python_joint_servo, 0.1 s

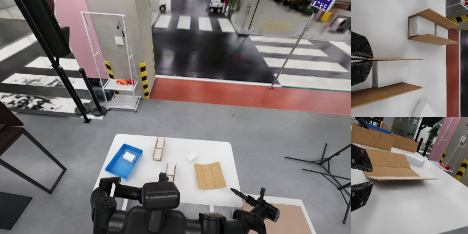R joints -27 -49 -3 -19 -21 37 96, 360 -512 63, 57 74 -35, 11 -49 -86, 19. L joints -47 35 -97 -119 78 -6 84, 393 23 76, 76 -2 -65, -2 -100 1, 3. Camera -95 -68 1330, 68 5 -73, 10 -99 3
right.servo_j([-0.472, -0.857, -0.056, -0.337, -0.362, 0.654, 1.675])
right.gripper.move(0.019)
left.servo_j([-0.820, 0.616, -1.685, -2.082, 1.365, -0.100, 1.463])
left.gripper.move(0.003)

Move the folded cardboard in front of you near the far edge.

right.servo_j([-0.474, -0.854, -0.069, -0.334, -0.339, 0.654, 1.679])
left.servo_j([-0.845, 0.619, -1.665, -2.093, 1.401, -0.078, 1.464])
left.gripper.move(0.000)
